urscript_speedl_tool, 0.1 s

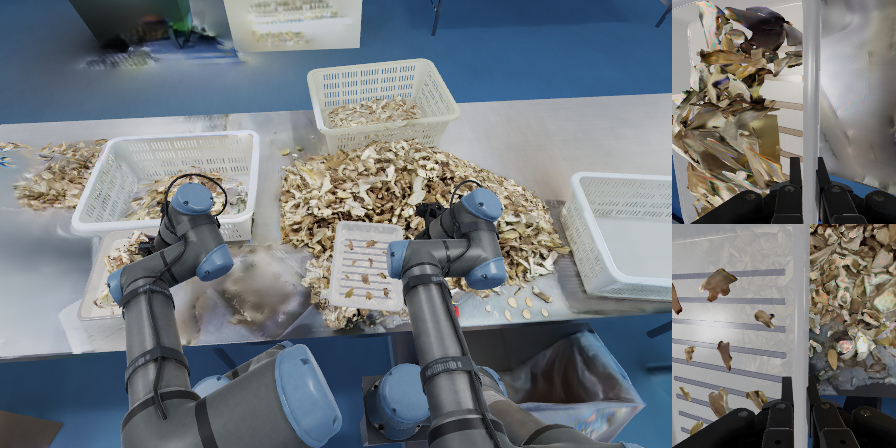R 172 855 459, -41 91 4, 90 42 -9, 10. L -453 836 445, -54 84 -5, 84 54 7, 10. Camera 1069, 0 82 57, 100 0 0

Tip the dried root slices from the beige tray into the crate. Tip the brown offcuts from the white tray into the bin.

speedl(in_tool([-0.034, 0.202, -0.159, 0.01, 0.24, 0.57]), a=5) # right
rq_move(255) # right
speedl(in_tool([0.082, 0.038, -0.092, 0.03, 0.05, 0.04]), a=5) # left
rq_move(255) # left
